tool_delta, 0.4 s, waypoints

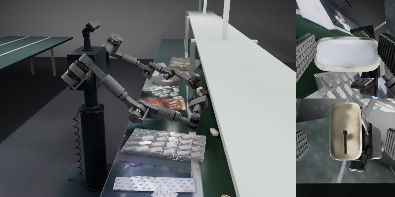R 321 601 1717, 24 -3 97, -87 44 23, 81. L 336 587 1769, 46 13 -88, -50 -78 -38, 67. Camera 834, 0 34 94, 100 0 0

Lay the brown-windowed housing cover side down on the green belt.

R500498524500499499500 L500500500500500500496
